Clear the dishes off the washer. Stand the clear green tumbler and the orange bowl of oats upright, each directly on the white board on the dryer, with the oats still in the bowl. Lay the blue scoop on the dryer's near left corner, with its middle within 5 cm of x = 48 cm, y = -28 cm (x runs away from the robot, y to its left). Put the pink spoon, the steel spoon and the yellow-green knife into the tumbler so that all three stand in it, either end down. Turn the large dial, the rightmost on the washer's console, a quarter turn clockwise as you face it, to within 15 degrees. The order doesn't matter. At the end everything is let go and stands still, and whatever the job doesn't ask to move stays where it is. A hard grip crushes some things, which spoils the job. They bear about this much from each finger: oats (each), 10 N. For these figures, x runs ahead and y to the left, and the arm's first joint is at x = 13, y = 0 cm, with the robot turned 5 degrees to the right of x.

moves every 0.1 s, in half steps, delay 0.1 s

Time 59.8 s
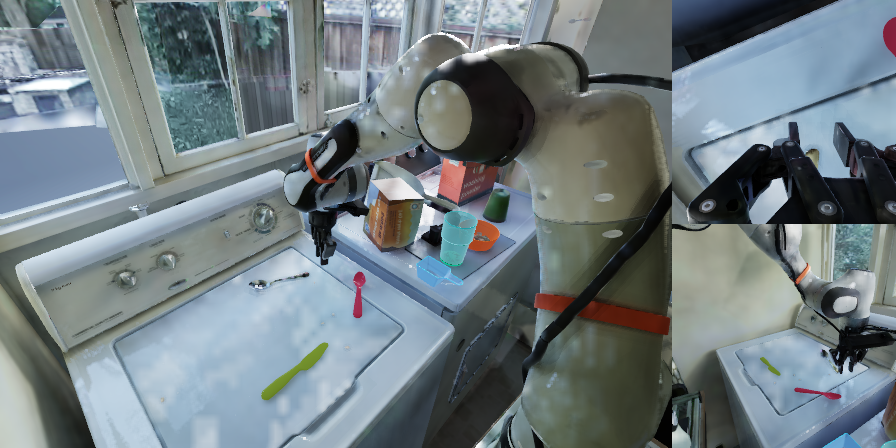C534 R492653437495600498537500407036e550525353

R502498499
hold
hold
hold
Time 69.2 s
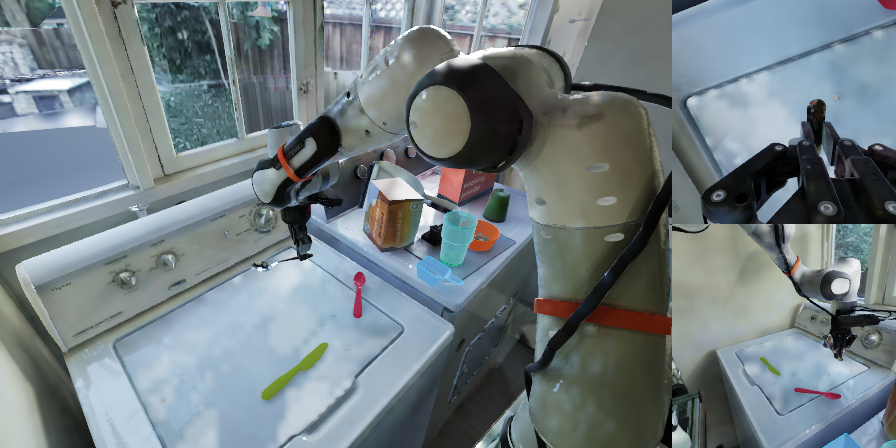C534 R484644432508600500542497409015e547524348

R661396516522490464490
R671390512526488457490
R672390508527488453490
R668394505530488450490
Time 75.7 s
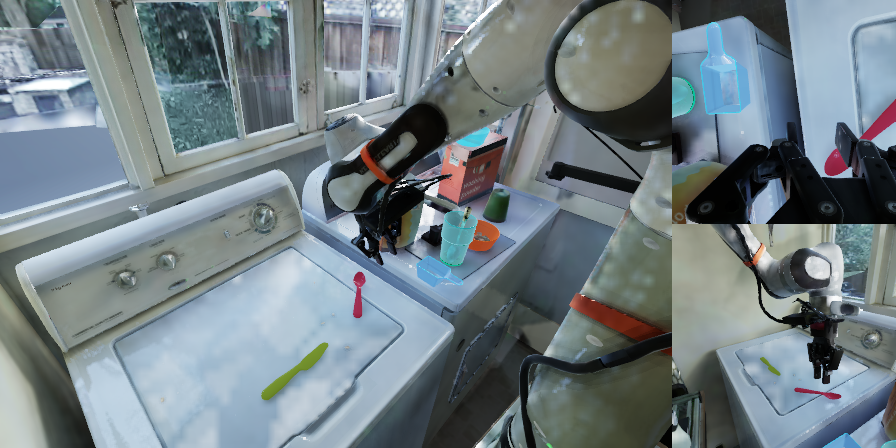C534 R530636413526596498414523455040e570510329

R434550420509598546500
R438552421506594541500
R451560429501568527500
R458566433500544516500
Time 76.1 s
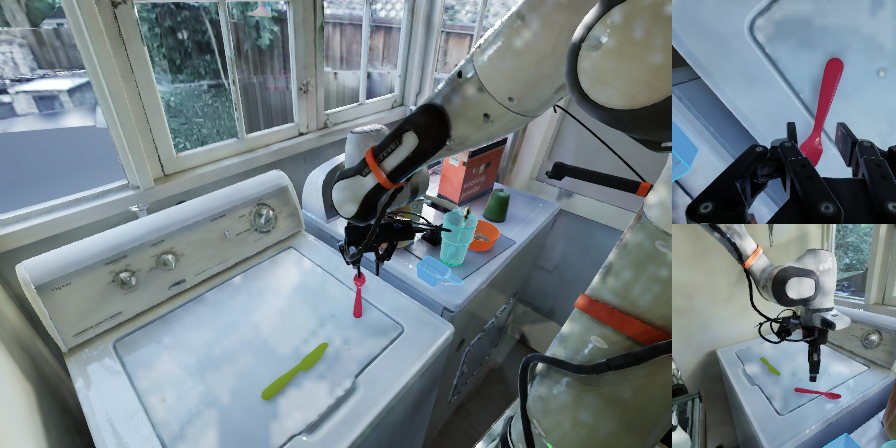C534 R520643406501600497400501499040e571509327

R473560445496524507500
R484554459496514501500
R493538471494510498500
R498526477496508499500
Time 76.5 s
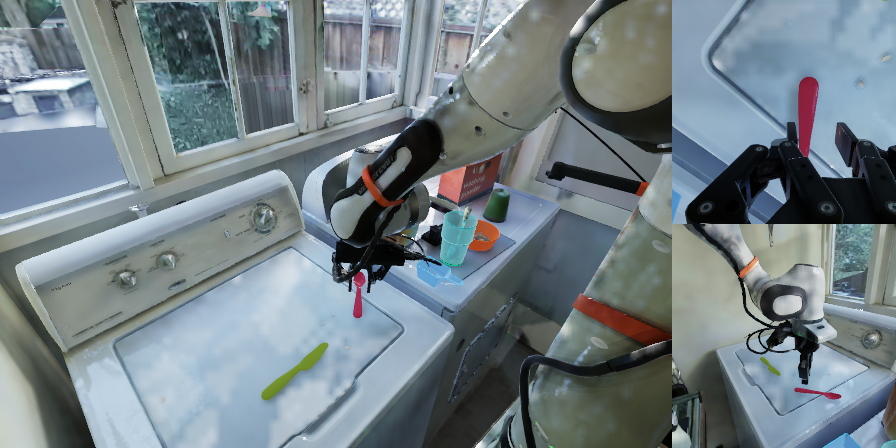C534 R516649402497600498400497507040e570510327

R499518479496506499500
R500514477495506497500
R500512475495506497500
R500512475495506497500
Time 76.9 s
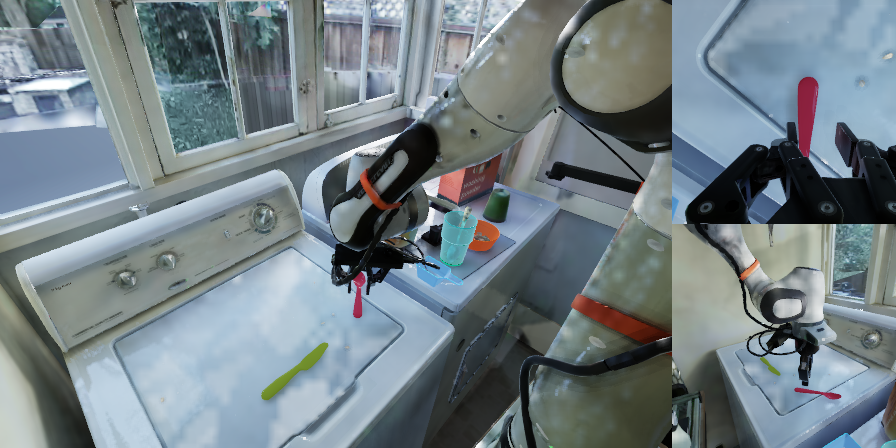C534 R516650402497600498400497508040e569510328

R502512478495504497500
R502508484
R503504490
R501500496
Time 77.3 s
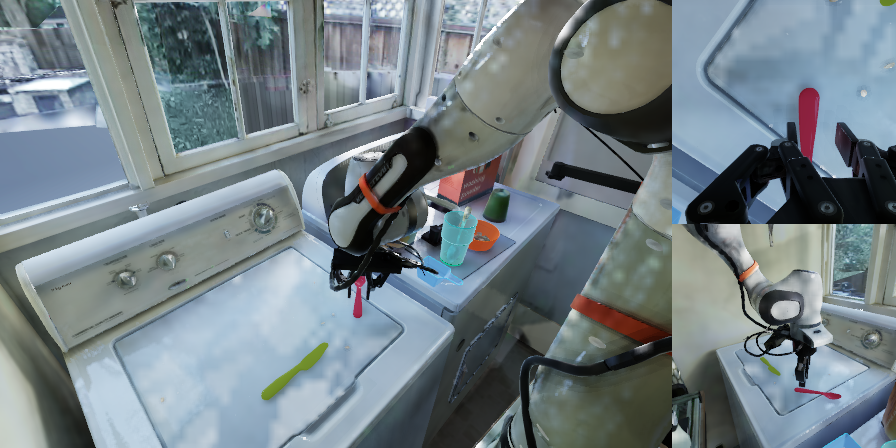C534 R516652400498600497400498510040e569510328

hold
hold
hold
hold
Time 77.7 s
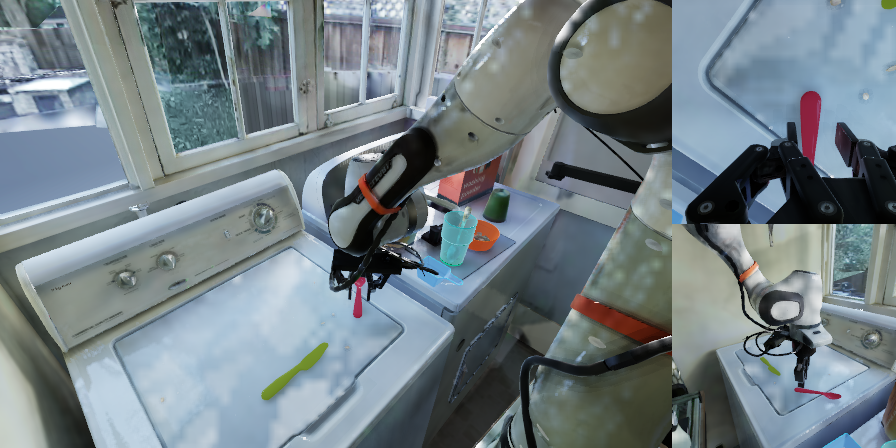C534 R516652399498600496401499510040e568510328

R499496502
R499496502
R499496502
R499496502
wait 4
R501506498
R499512498
R499514496
R497518495502498501500
R498524493
R498526493
R497530495
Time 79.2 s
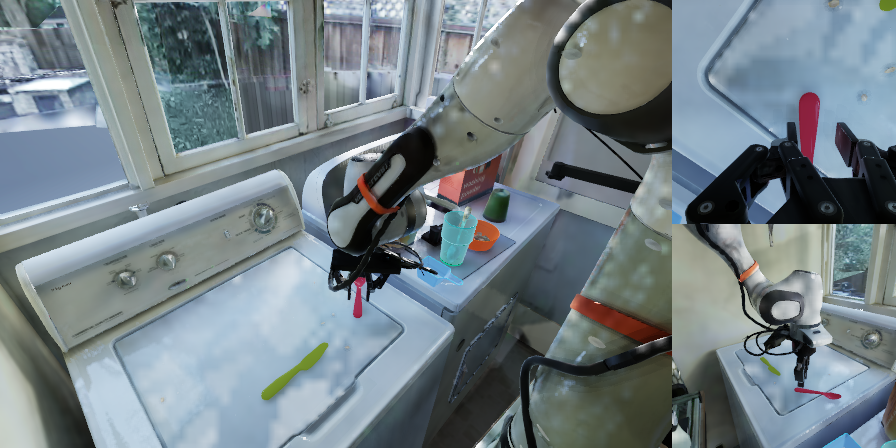C534 R516652399499600495400499510040e568510329

R497532497
R497530497
R497532497
R497532497505498503500
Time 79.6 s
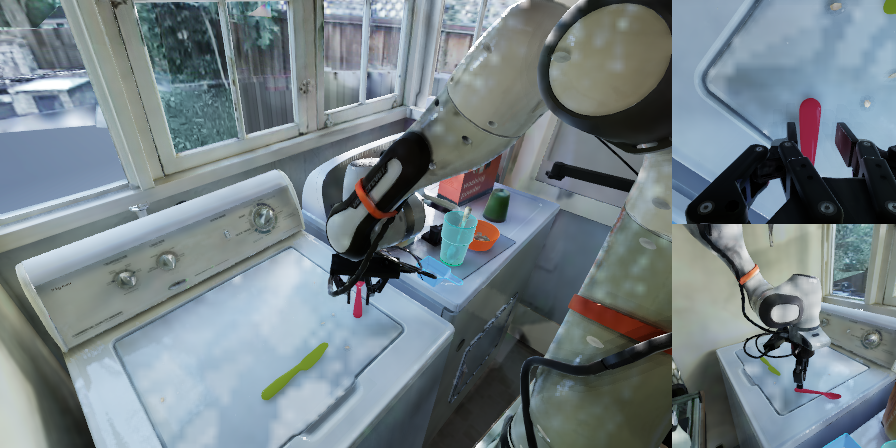C534 R516655398499600495400499510040e567510330

R497528497505498503500
R497530497
R498530499
R500528500
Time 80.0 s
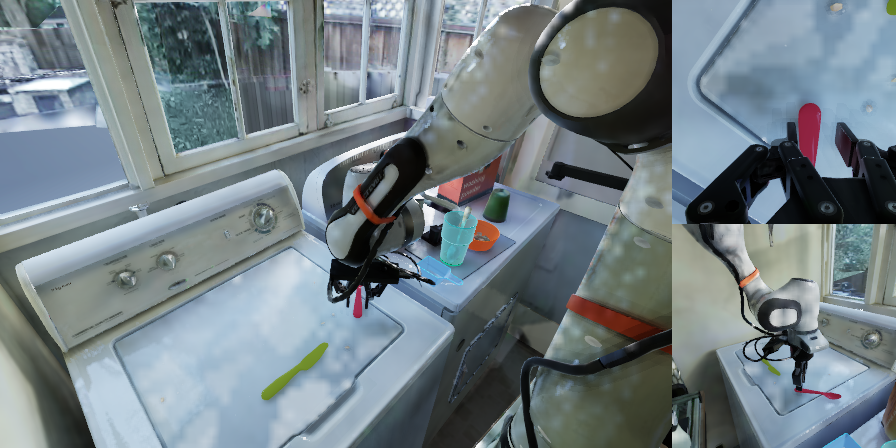C534 R515657397498600496401499510040e565511331

R499528502
R499530502
R499528502
R499528502
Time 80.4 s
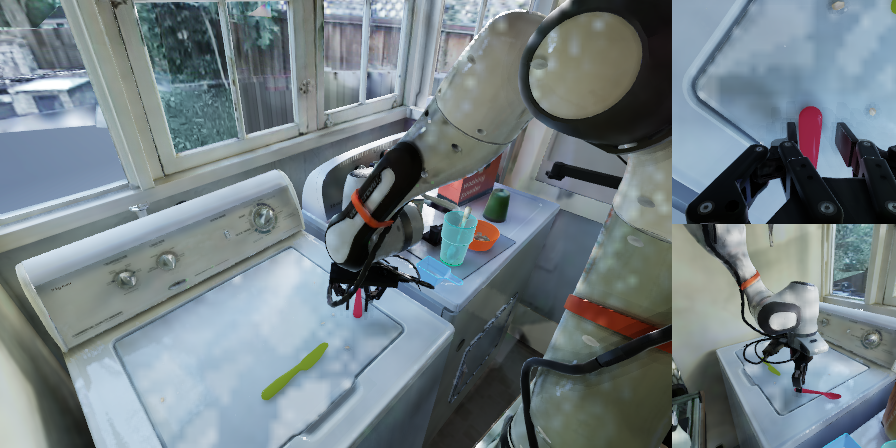C534 R515659397498600496401499511040e564512332

R499524502
R499522502
R499522502
R499520502
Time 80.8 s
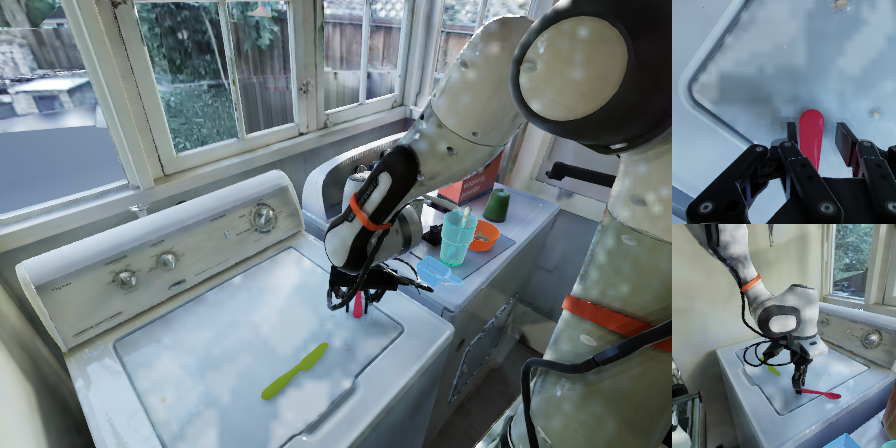C534 R515661397498600496401499511040e563512333

R501520502
R501520502
R501520502
R499522502
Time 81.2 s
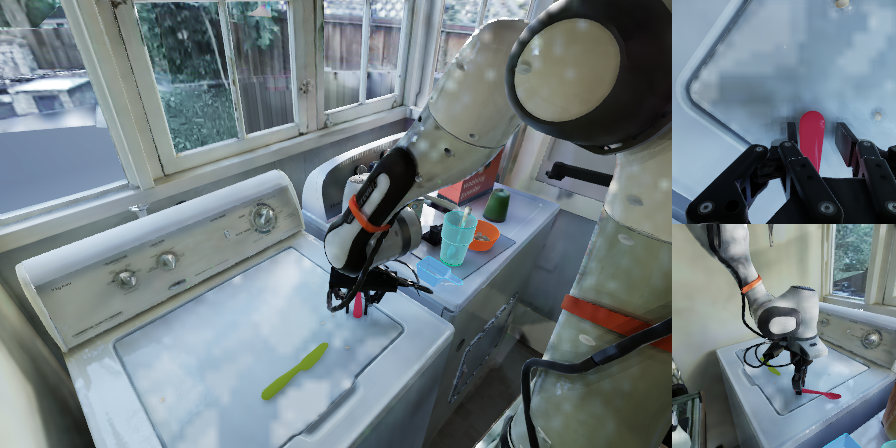C534 R515662397498600496401499510040e562512334

R499522502
R501522502
R501524502
R502526501
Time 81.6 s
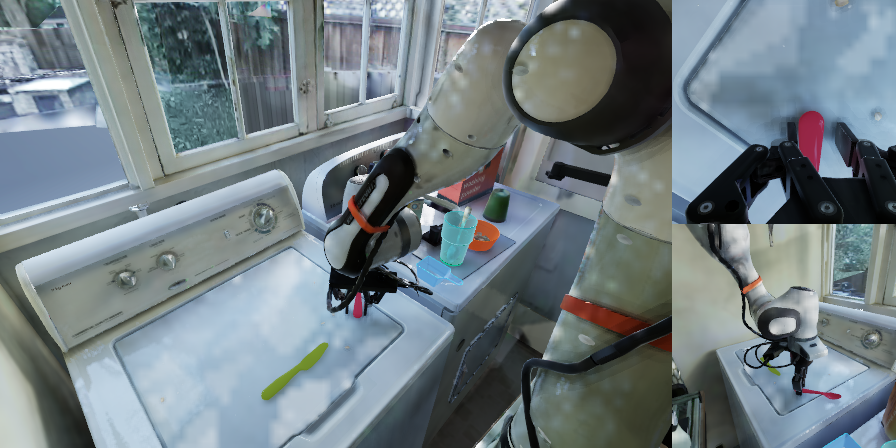C534 R515662397498600496401498510040e562512334

R502528501
R502530501
R504532499
R500500500500500500500
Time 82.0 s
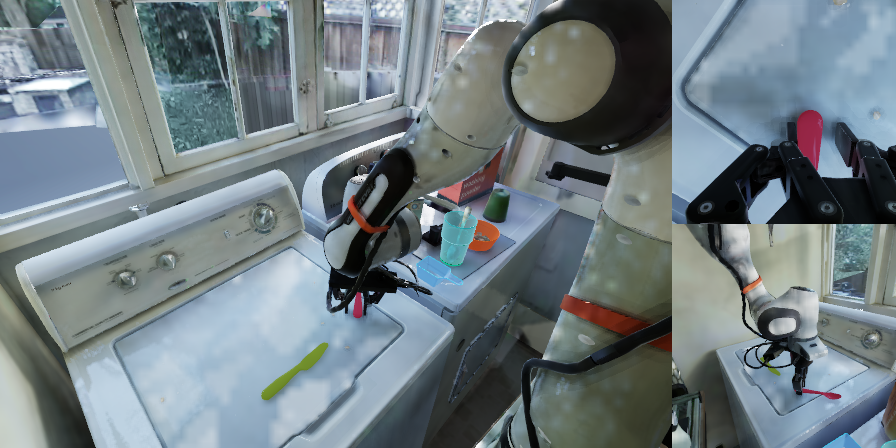C534 R514662398497600497401498511040e562512334

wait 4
R500498500
R500498500500500500490
R500498500500500500490
R500498500500500500475
R502500499500500500483
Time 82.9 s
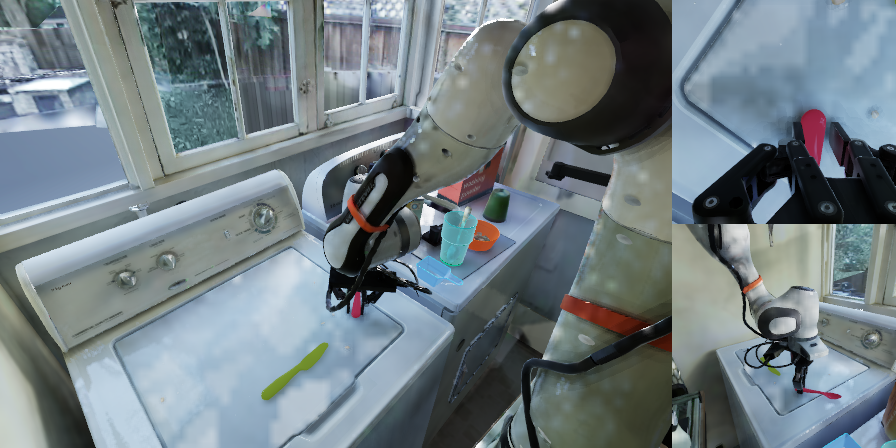C534 R514662398497600496401498510028e562512334

R502500499500500500473
R502500499500500500477
R502500499500500500477
R502500499500500500477
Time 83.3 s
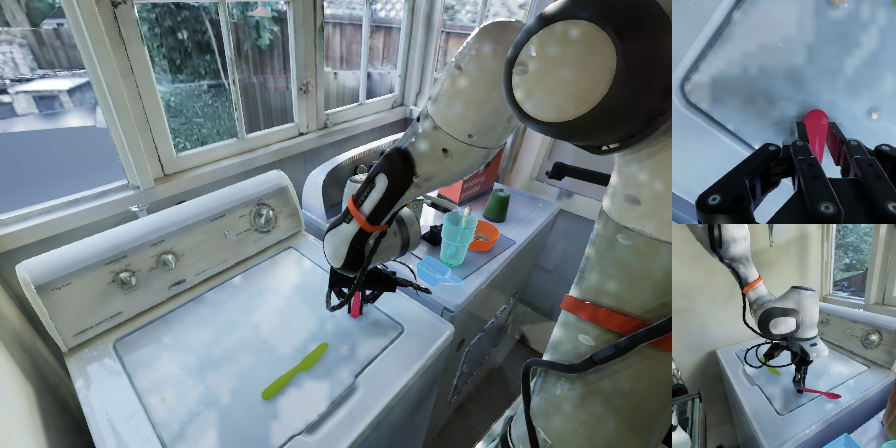C534 R514662398497600496401498510024e563512333

R502488499
R502474499
R502450501
R501428502
R503416505
R505414505
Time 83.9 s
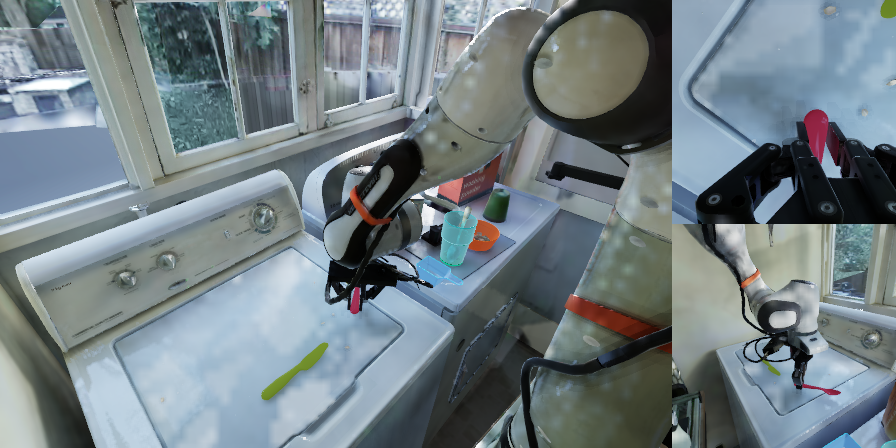C534 R513655397497600495401497511023e566511330

R507440506
R509464506
R509486506
R511500507
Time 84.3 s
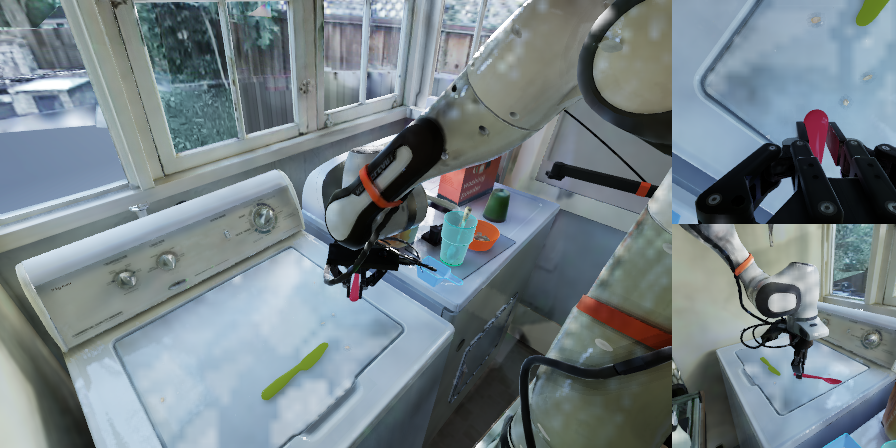C534 R513647397496600495401496511023e571509325

R511502507
R511502507
R509502506
R505502503
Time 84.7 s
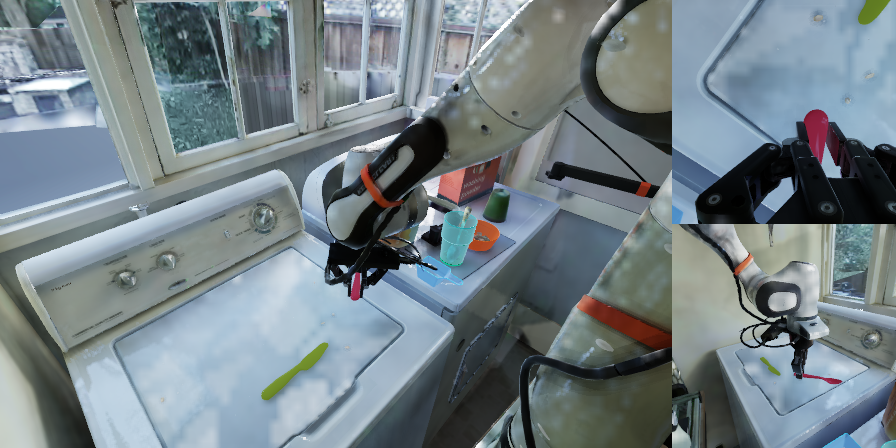C534 R514647397497600496401497510023e572509325

R503502503
hold
hold
hold
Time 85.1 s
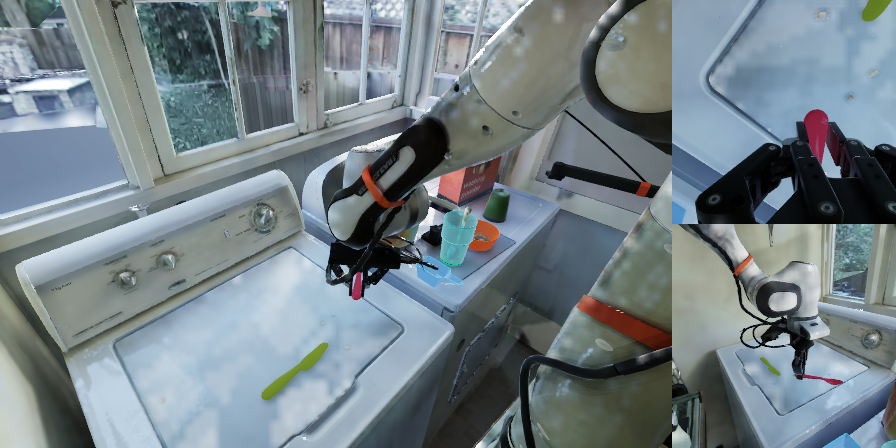C534 R515647398497600496401498511024e572509325

hold
R507490506499494496490
R517476513496490493490
R546442531489472478490
R567408551482456468490
R589382571474436456490
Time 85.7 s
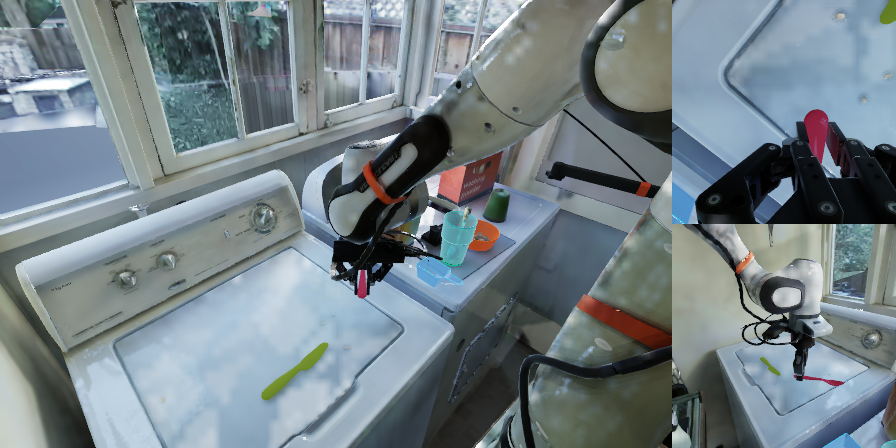C534 R521643399508599492400508500024e572509325

R600370583469424446490
R600376584464416441490
R593390585461412436490
R585406587457410435490
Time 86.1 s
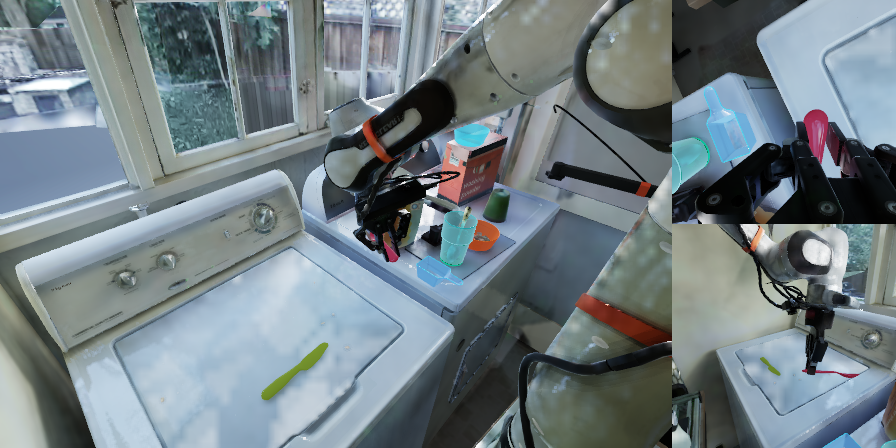C534 R540622410541590488414534461024e571509327

R579416585456410432490
R573420582454410432490
R570420579454410432490
R571416577453412434490
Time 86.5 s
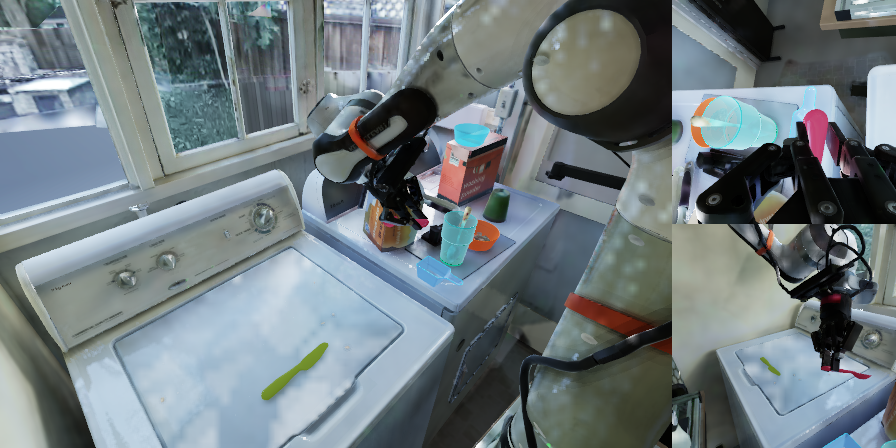C534 R556608422574567499457547423023e566511332

R573414575455412434490
R580410573453412436490
R588410567453410436490
R601402564453412436490
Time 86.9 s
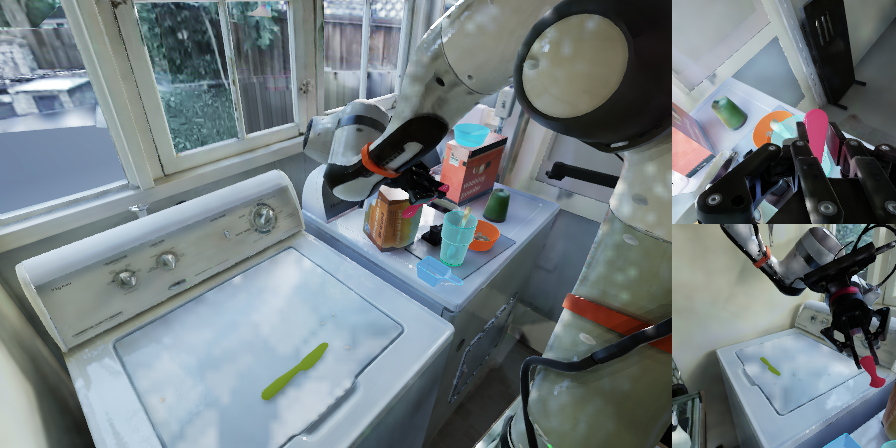C534 R570593436590537524510536407023e567511331

R611400567452412440490
R603450556457424451490
R590500543460436463490
R552574516471458478490
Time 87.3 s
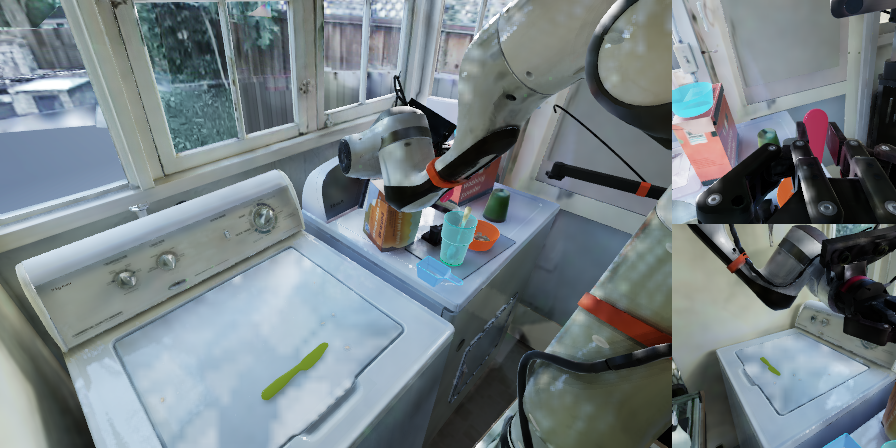C534 R587580449584516552551510415023e576508324

R516624500478474490490
R489654495485486496490
R479666501492490500490
R480658507494494500490
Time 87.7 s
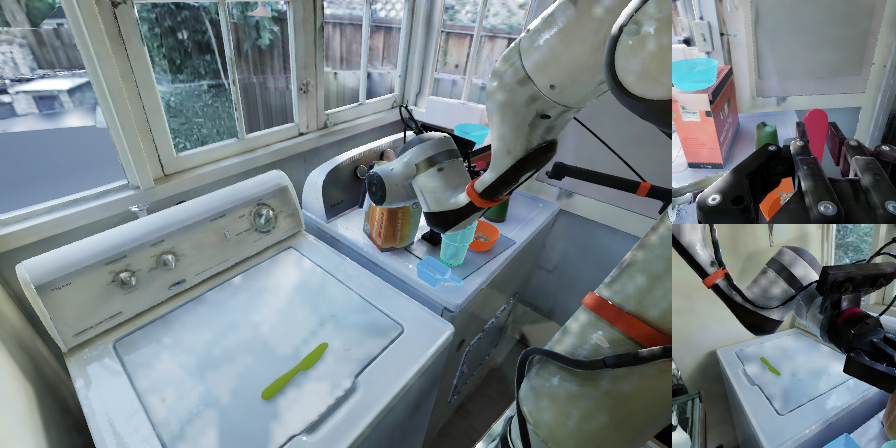C534 R592596448580515559559501419023e577509326

R483646510495496503490
R483626510495496503490
R483610510495496503490
R482586512
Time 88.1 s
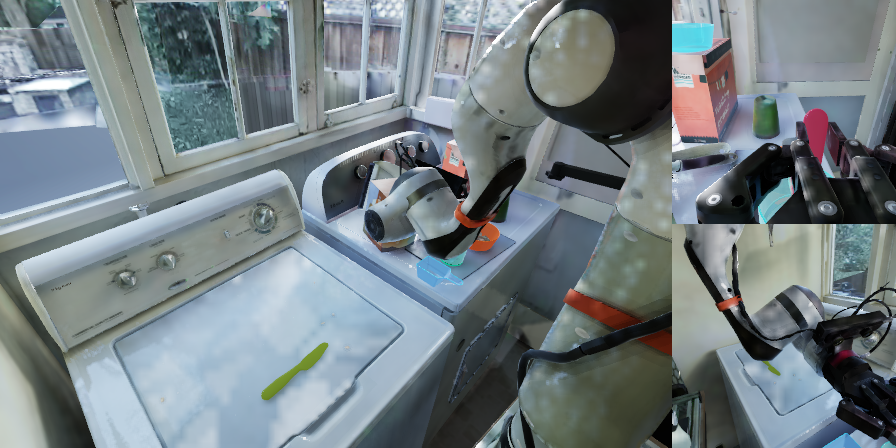C534 R592613447579515559560500420023e569512336

R482570512
R482548512
R482534512497498505490
R483524510497498505490
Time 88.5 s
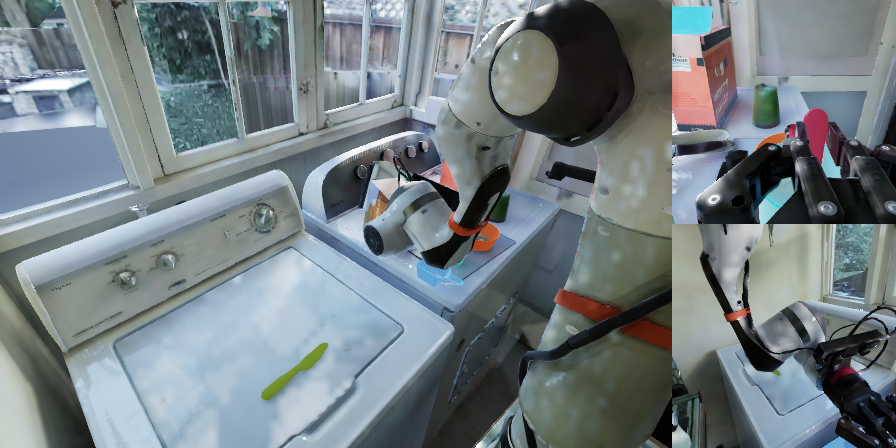C534 R592620448579514559560500420023e565514341

R483522508497498505490
R484522504497498505490
R484522504495498505490
R487520503
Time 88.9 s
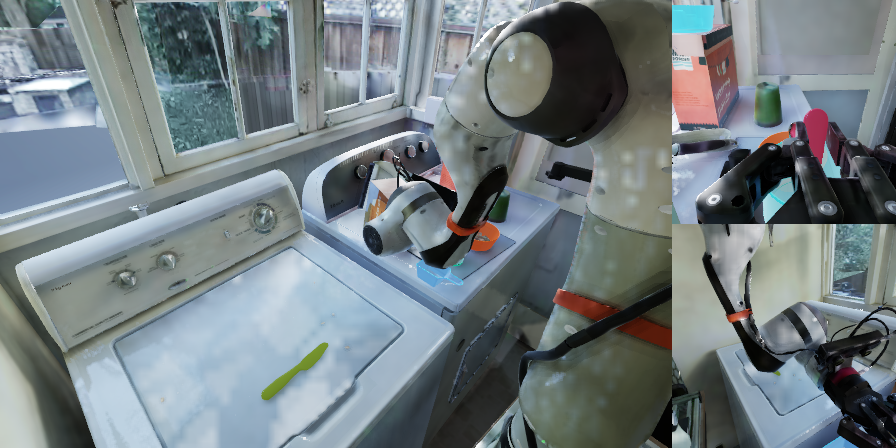C534 R591621449579516560561500420023e564515342

R491514502
R496508499
hold
hold
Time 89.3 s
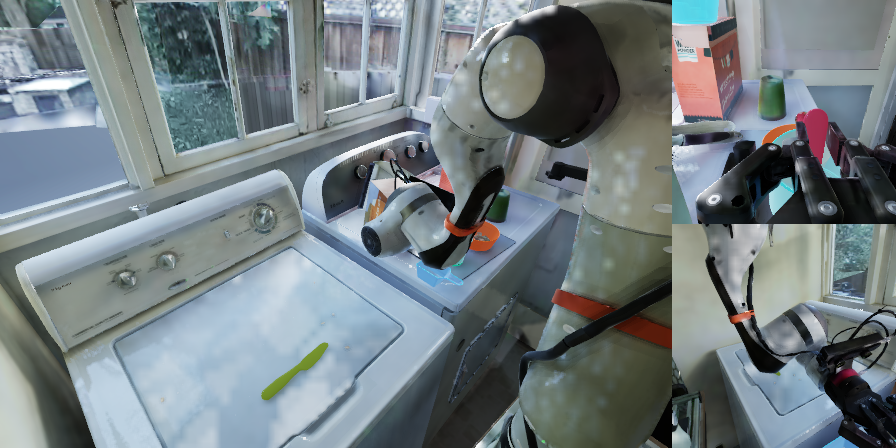C534 R589622449578517561561500421023e564515342

R501498496
hold
hold
hold
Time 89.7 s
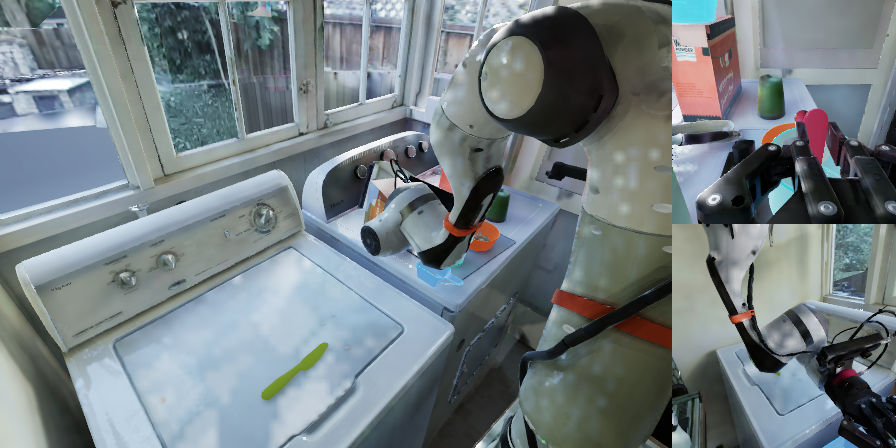C534 R589622449578517560561500421023e564515342

hold
R501498498500500500518
R501498498500500500518
R501498498500500500518
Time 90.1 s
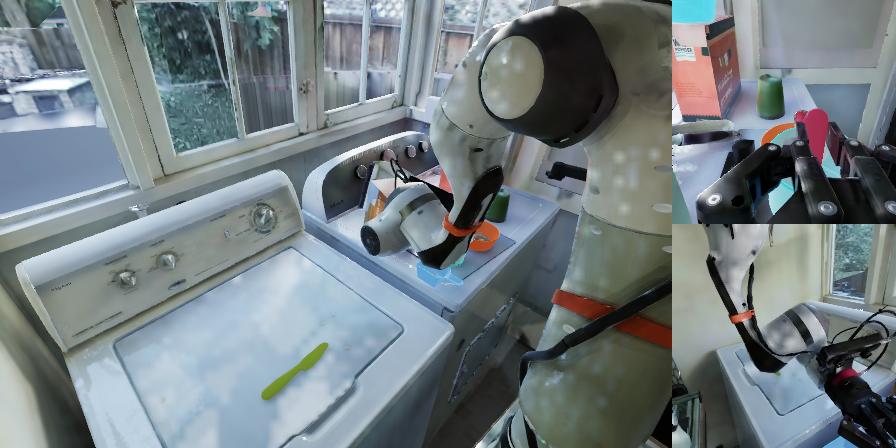C534 R589623449578517560561500420031e564515342

R499498498500500500511
R489490489
R476482481
R444464454
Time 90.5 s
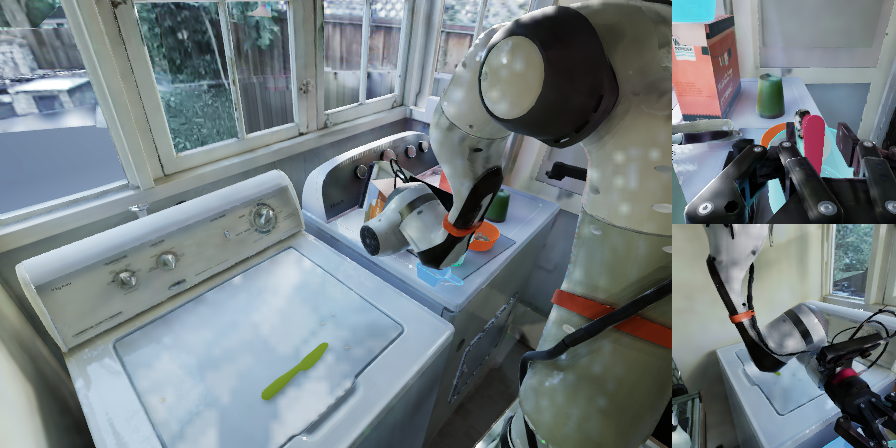C534 R588623449578518560560500420041e563515341

R417444430
R389450398511516507500
R374462375521532516500
R369488364535552526500
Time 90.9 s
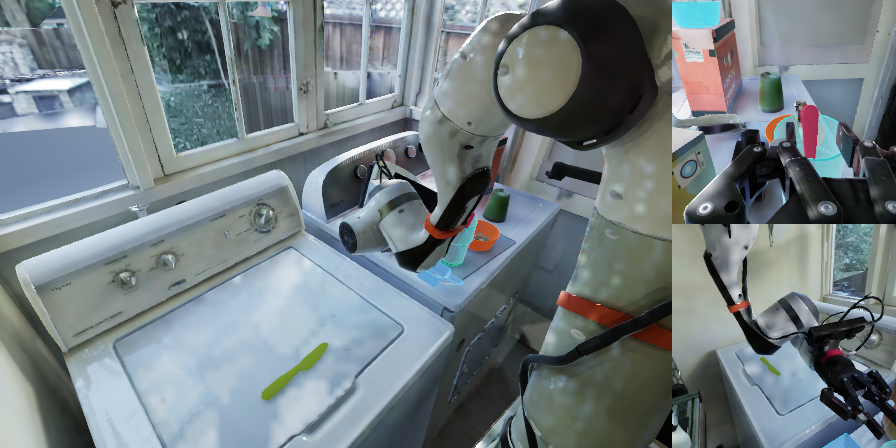C534 R573617437582520554555505416041e562514337

R365510369545568533500
R372526383552580539500
R375538394556586540500
R382540407558592538500
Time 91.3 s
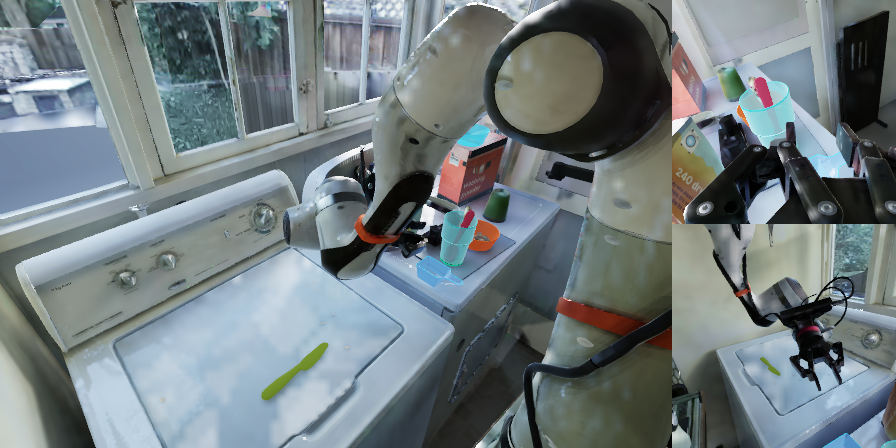C534 R553619415591532528518531407041e554515335

R385540411558594538500
R386536414559596536500
R386532414559596536500
R389528412557594536500
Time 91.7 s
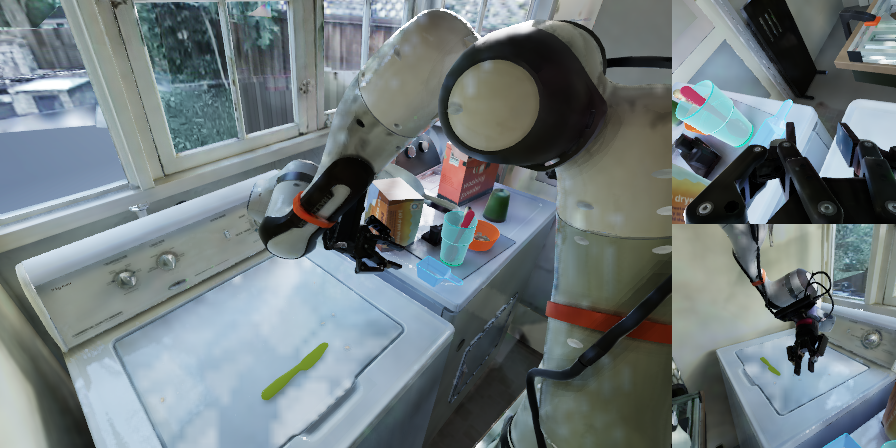C534 R535626400586551496465552422041e548519339

R391524411557594536500
R394526410558594538500
R396526408558594540500
R402524403558594540500
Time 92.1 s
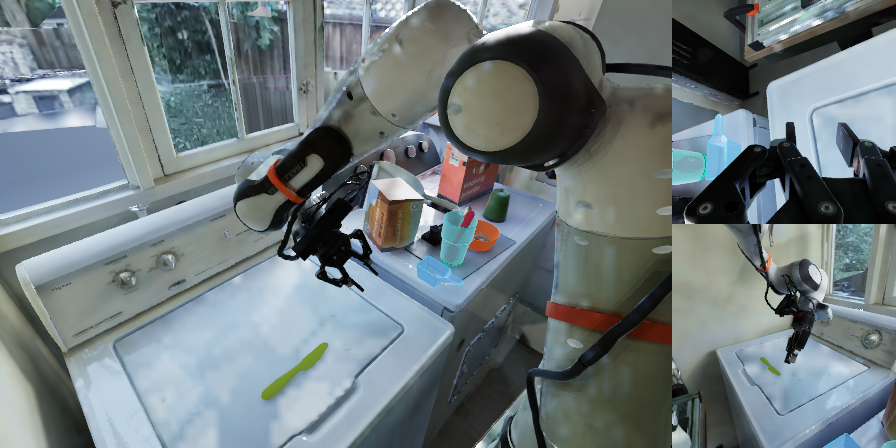C534 R515631387564573475424554463041e550518337

R407524397558594540500
R410528389558594540500
R410530381558594540500
R406534371555594542500
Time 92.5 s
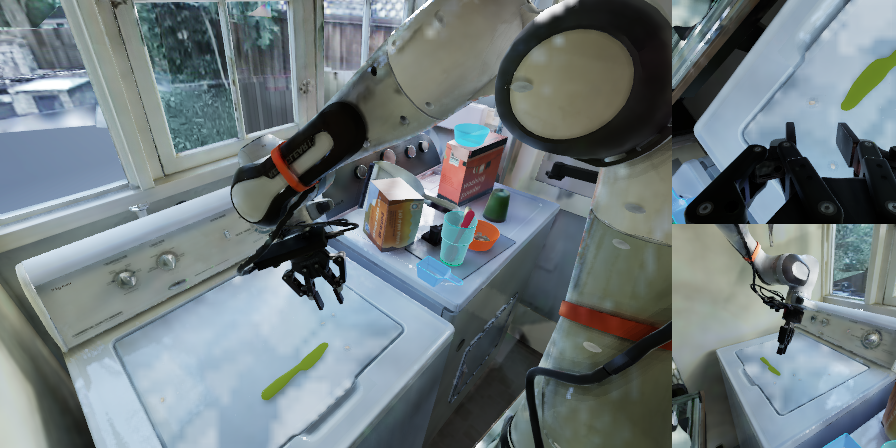C534 R495635373532592476408536516041e558513328

R405536367553594541500
R414544374548586538500
R423550384543578534500
R448560414529558524500
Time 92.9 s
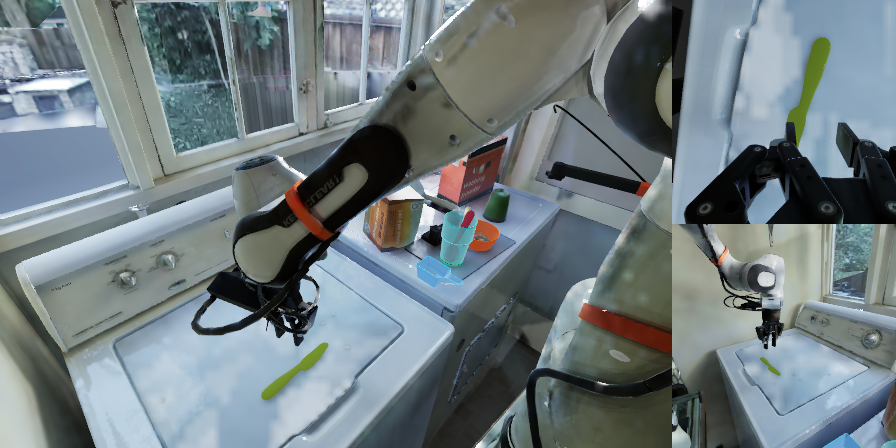C534 R476641355502600494420505559041e564509319

R468568442519538513500
R491562473509522505500
R500558494504512499500
R506544502501508496500
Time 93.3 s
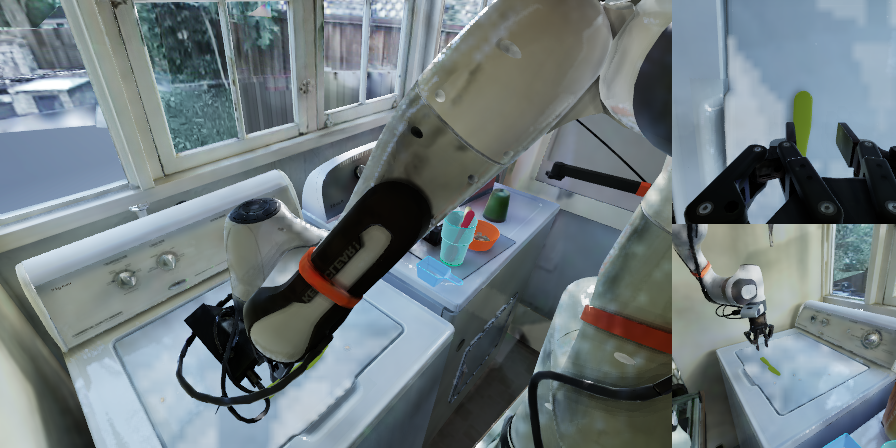C534 R471647347494600501429495570041e563509317

R510532503502506494500
R512522503502504494500
R511514505503504495500
R509512505
